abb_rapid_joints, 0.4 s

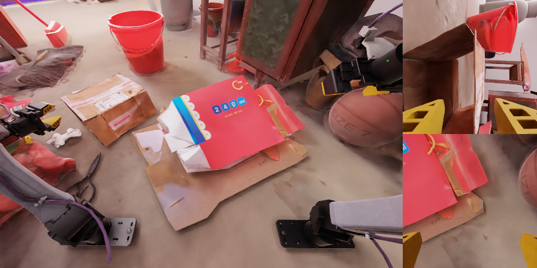R joints -13 78 99 -84 -5 -12, 275 -360 318, 45 -2 -89, 0 -100 2, 93. L joints 55 120 70 15 71 -52, 389 601 131, 93 -31 -20, 17 -12 98, 45. Camera -79 13 566, 64 1 -77, 1 -100 0
T_ROB_R: MoveAbsJ [-13.2,78.0,98.7,-84.3,-5.0,-12.0], vmax, fine, tool0;
T_ROB_R: g_MoveTo 93.0;
T_ROB_L: MoveAbsJ [55.4,120.1,69.5,15.2,70.5,-52.4], vmax, fine, tool0;
T_ROB_L: g_MoveTo 44.5;

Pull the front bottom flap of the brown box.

T_ROB_L: MoveAbsJ [55.3,120.7,68.9,16.6,71.7,-53.4], vmax, fine, tool0;
T_ROB_L: g_MoveTo 44.2;
